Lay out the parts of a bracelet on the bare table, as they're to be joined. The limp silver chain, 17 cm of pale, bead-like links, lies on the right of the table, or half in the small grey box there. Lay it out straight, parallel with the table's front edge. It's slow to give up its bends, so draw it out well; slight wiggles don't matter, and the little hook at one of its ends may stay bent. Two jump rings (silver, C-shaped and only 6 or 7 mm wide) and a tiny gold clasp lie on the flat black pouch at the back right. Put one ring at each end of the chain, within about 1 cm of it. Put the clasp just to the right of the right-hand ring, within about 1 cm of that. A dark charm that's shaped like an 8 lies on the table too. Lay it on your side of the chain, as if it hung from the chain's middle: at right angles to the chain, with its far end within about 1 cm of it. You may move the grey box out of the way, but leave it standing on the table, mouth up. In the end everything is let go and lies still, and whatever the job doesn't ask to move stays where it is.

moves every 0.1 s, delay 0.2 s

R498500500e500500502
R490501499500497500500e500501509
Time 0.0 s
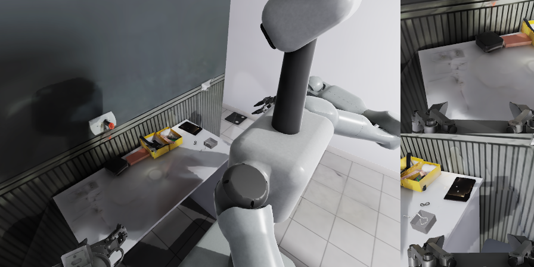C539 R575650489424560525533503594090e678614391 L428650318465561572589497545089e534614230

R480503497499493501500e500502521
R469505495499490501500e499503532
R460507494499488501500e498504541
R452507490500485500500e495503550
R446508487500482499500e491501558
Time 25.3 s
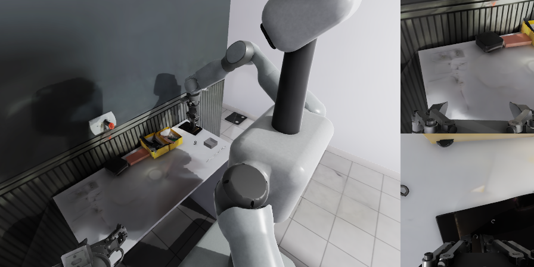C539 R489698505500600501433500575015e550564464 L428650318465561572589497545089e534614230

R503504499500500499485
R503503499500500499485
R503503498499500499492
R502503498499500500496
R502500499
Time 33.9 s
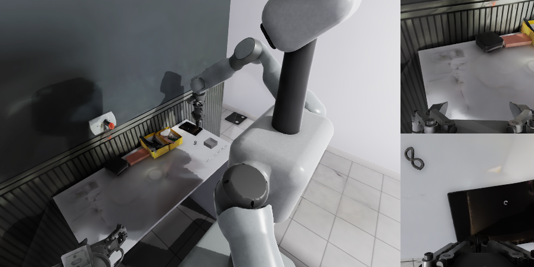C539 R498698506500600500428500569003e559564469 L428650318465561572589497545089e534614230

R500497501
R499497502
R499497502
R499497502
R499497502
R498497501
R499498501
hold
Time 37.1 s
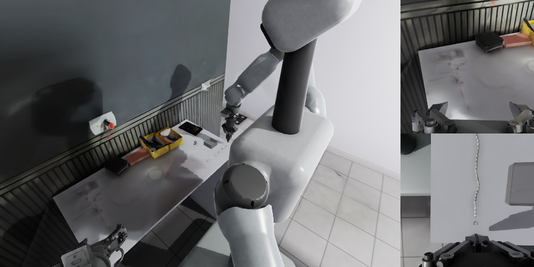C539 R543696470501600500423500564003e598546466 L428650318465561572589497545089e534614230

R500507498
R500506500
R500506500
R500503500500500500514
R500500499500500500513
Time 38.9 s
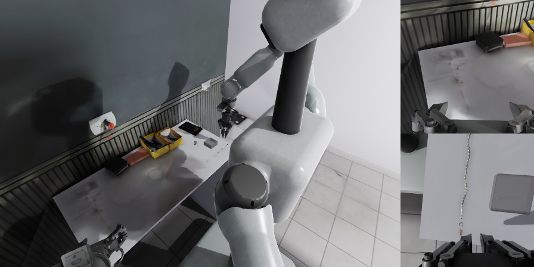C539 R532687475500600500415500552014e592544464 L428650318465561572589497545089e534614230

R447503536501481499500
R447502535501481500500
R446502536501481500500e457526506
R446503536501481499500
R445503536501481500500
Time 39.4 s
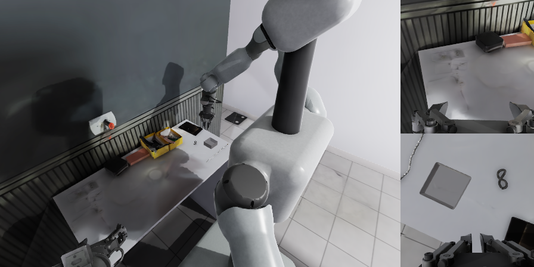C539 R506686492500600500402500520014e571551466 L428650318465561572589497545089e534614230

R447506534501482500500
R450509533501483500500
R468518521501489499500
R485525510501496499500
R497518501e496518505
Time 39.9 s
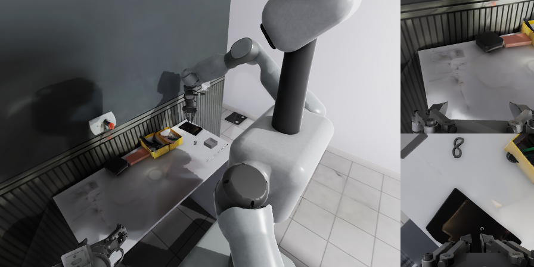C539 R482689508499600501400499490014e553565467 L428650318465561572589497545089e534614230

R499508500e502510505
R498501500
hold
R502501500
R502501500
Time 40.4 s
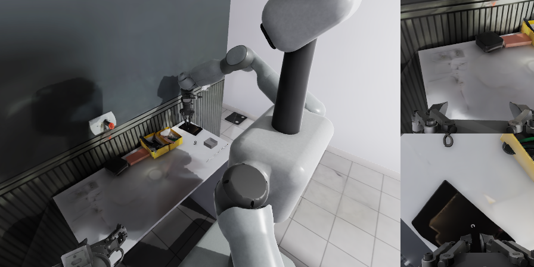C539 R481693508500600501401500489014e550572468 L428650318465561572589497545089e534614230

hold
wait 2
R501505495
R502510490
R502512492
R502511497
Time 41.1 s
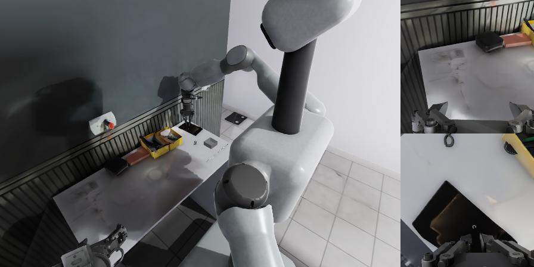C539 R481695506500600501401500489014e550572468 L428650318465561572589497545089e534614230

R501509500
R501507501e503508505
R500504501e504506504
R501504499
R502503499499500500485
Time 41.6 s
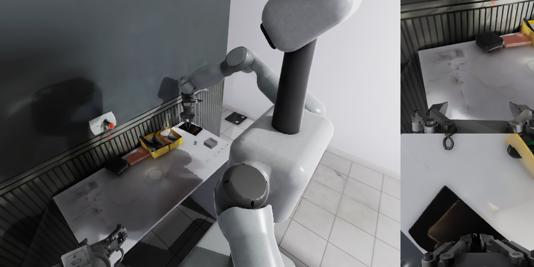C539 R481698506500600501401500489014e551574468 L428650318465561572589497545089e534614230

R501503499499500500485
R502503500500500500492
R501502500
R501499500
R502496500
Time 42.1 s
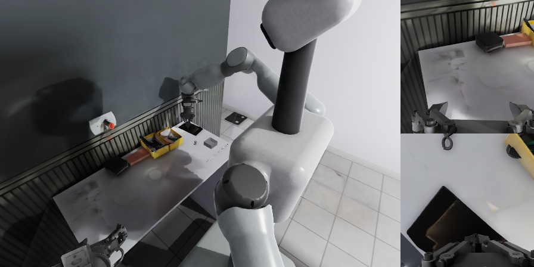C539 R481698506500600501401500489004e551574469 L428650318465561572589497545089e534614230

R502497500
R501497500
R499498501
R499498501
R499497501
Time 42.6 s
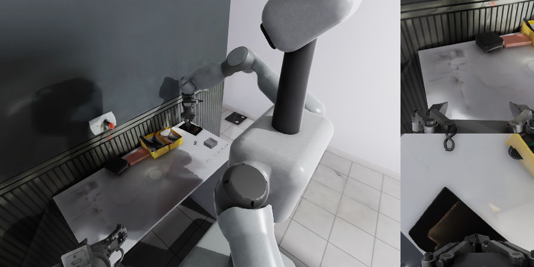C539 R482698506500600501401500489004e552574469 L428650318465561572589497545089e534614230

R499498501
R499498501
R499498500
R499498500
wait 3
R501487498
R501473497
R508471479500507500497
R516476461500512501497
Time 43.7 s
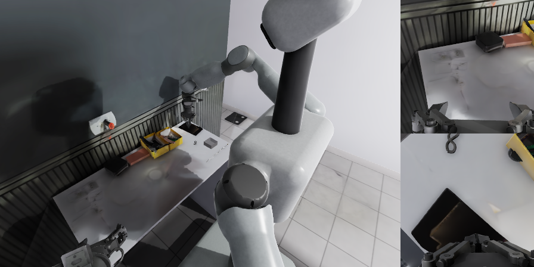C539 R483693505501600500401501489004e554570469 L428650318465561572589497545089e534614230

R524488444499513500497
R527494442499515500497
R528498438499515500497
R528499439499515500497
R528499439499514500497
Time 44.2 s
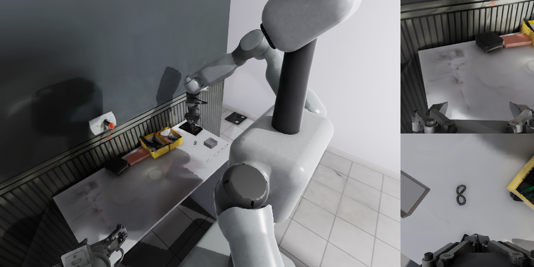C539 R493688481500600501401500516004e564556467 L428650318465561572589497545089e534614230

R527498439499514500497
R527498438499514500497
R526498438499514500497
R525505442499513500497
R523512446500512500497
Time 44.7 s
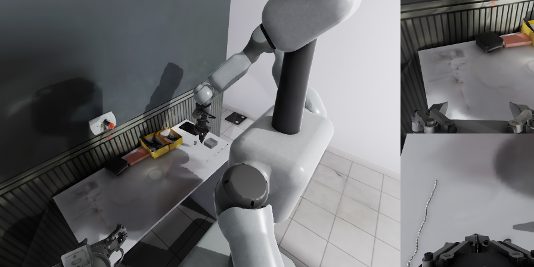C539 R506688452500600501410500544004e571550466 L428650318465561572589497545089e534614230

R516521465499507499497e482501495
R508525482e474497490
R504516501
R502507501
hold
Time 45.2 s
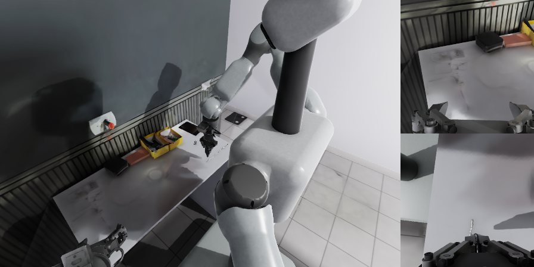C539 R512695438501600500416501554004e568550465 L428650318465561572589497545089e534614230

hold
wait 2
R495501491
R490502483
R489504482e474492483
R491506486e472488479
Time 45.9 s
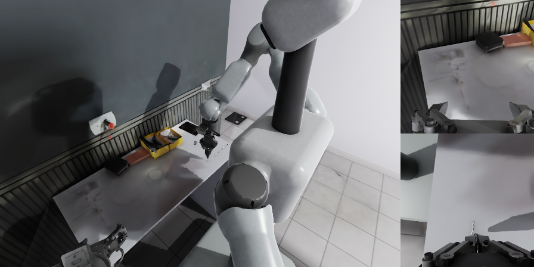C539 R510696435501600500416501554004e564550464 L428650318465561572589497545089e534614230

R496505497
R498505501
R500505501e488492487
R501506500e486491484
R501502504502500500514
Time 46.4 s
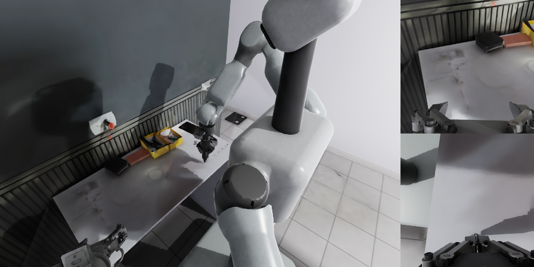C539 R508699431500600499416501554004e556548458 L428650318465561572589497545089e534614230

R500499503501500500512
R501498501500500500509
Re498496495
Re497496495
hold
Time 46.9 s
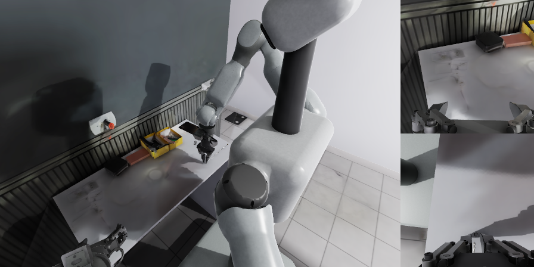C539 R508699431500600499416501554015e553546455 L428650318465561572589497545089e534614230

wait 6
R499501499
R498501498
R499502498
R499503498
R500503499
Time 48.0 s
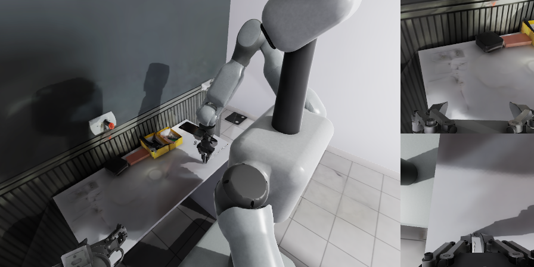C539 R508699431500600500416500554015e553545454 L428650318465561572589497545089e534614230

R500503499e495500496
R500503499500500500495e495500496
R500503499500500500495
R500502499
hold
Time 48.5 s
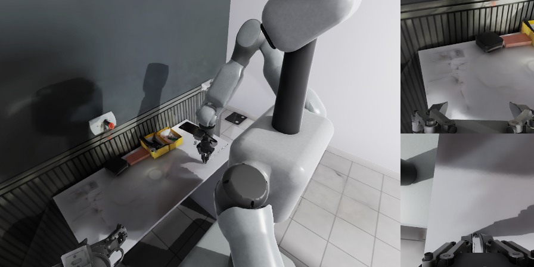C539 R507699431500600500416500554010e552545453 L428650318465561572589497545089e534614230

R502501499
R502501499
R502501498
R502501498500500499492
R501501499500500499492
hold
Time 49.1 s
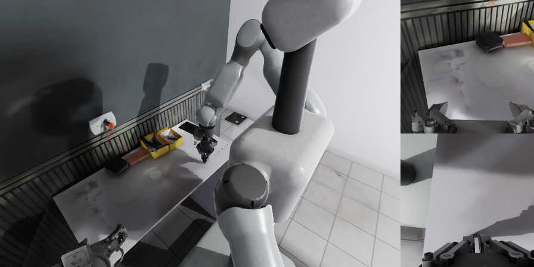C539 R507700431500600500416500554004e552545453 L428650318465561572589497545089e534614230

hold
R500498499
R500495500
R500495500
R498496501
R499498501
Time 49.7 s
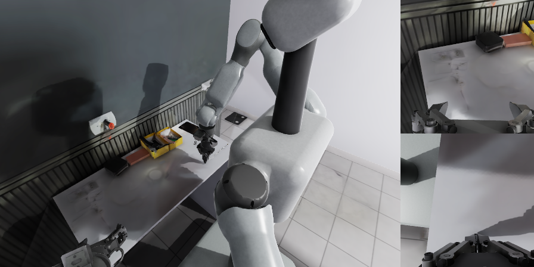C539 R508699431501600500416501554004e552545453 L428650318465561572589497545089e534614230

R499498501
R499498501
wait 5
R502501502
R504502504
R503502503
R501502502
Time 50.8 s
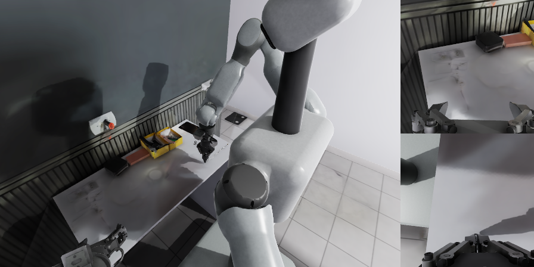C539 R508699432501600500416501554004e553545453 L428650318465561572589497545089e534614230

hold
hold
R500501501500500501514
R500500501500500501512
R501500500500500500509
hold
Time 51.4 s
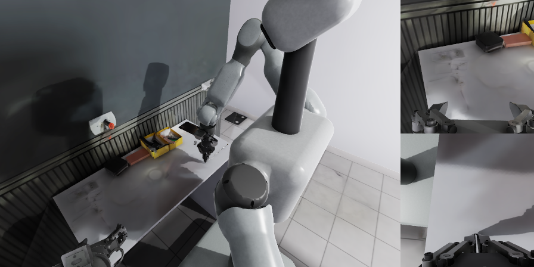C539 R508699432500600500416500554013e553545453 L428650318465561572589497545089e534614230

hold
hold
R500486501500499500514
R500473501500499500514
R491468519500495501510
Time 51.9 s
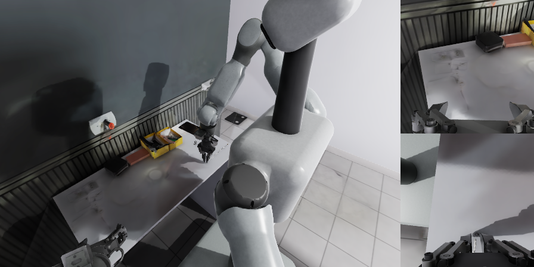C539 R509698432501600500416501554018e555543453 L428650318465561572589497545089e534614230

R486470535500491501500
R480482555501488501500
R478492562501486501500
R480499565501486501500e504516518
R481501564501486500500e503521522
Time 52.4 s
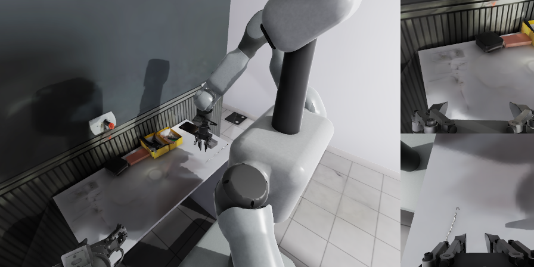C539 R503686449501600500407501536028e560539453 L428650318465561572589497545089e534614230

R481507559500487500500
R482511556500488501500
R491519535500493500500
R497524518
R500517502
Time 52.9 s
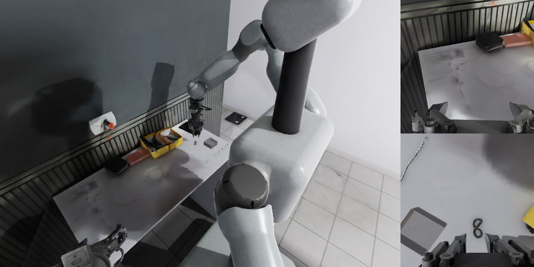C539 R494690476500600501401500514028e559548459 L428650318465561572589497545089e534614230

R501507500e501507505
Re503503504
hold
hold
hold
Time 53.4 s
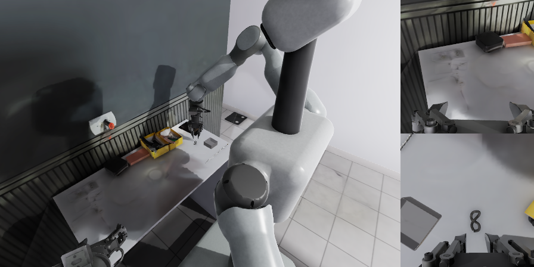C539 R494694476501600501401500514028e557552461 L428650318465561572589497545089e534614230

hold
R498505492
R497510484500502500500
R499512485
R500512493
R500509499
R500507500e502507506
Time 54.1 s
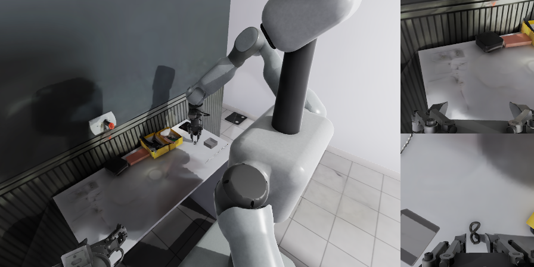C539 R494698472500600500401500516028e556553462 L428650318465561572589497545089e534614230

R500504500500499500472e504506506
R500502499499500501472
R501501499500500500481
R501501499500500500486
R501498499500500500486
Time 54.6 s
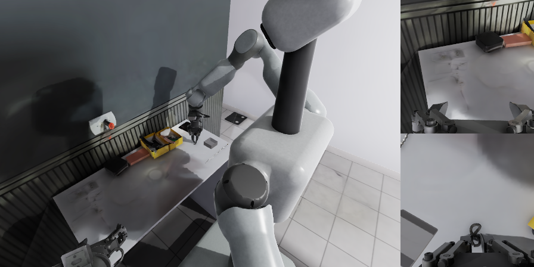C539 R493699473500600500401500515015e556555463 L428650318465561572589497545089e534614230

R501495499500500500486
R501496499
R500497500
hold
hold
